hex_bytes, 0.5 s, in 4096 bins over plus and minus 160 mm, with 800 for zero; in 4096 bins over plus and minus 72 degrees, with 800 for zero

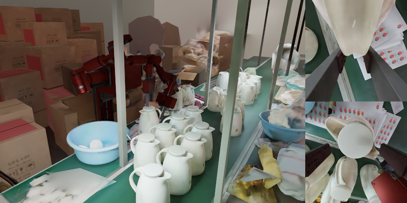R -23 536 1456, 0 100 1, 27 -1 96, 90. L 54 675 1521, -34 90 -26, -61 0 80, 24. Camera 794, 0 34 94, 100 0 0

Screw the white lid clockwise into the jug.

80B81C80D7FA8027E40E3800800800800800800FFF
